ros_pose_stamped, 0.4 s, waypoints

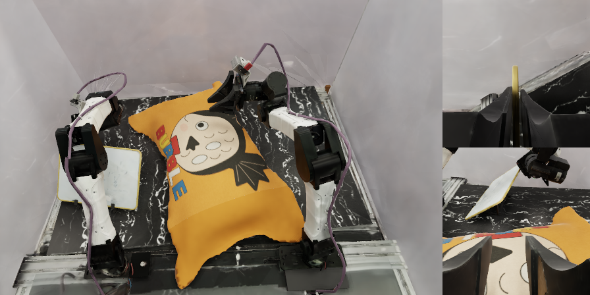R 410 -16 303, -10 99 8, 100 10 0, 36. L 386 500 156, -14 96 -22, 61 -9 -78, 6. Camera -166 -36 882, 57 0 -82, -4 -100 -3
right_pose: {position: {x: 0.4097, y: -0.0160, z: 0.3032}, orientation: {x: -0.454, y: -0.502, z: -0.494, w: 0.546}}
right_gripper: {position: 0.0357}
left_pose: {position: {x: 0.3864, y: 0.4998, z: 0.1556}, orientation: {x: -0.723, y: -0.298, z: -0.151, w: 0.605}}
left_gripper: {position: 0.0060}

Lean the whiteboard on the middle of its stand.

right_pose: {position: {x: 0.4097, y: -0.0160, z: 0.3031}, orientation: {x: -0.454, y: -0.502, z: -0.493, w: 0.546}}
right_gripper: {position: 0.0362}
left_pose: {position: {x: 0.3876, y: 0.5006, z: 0.1547}, orientation: {x: -0.719, y: -0.304, z: -0.155, w: 0.606}}
left_gripper: {position: 0.0000}
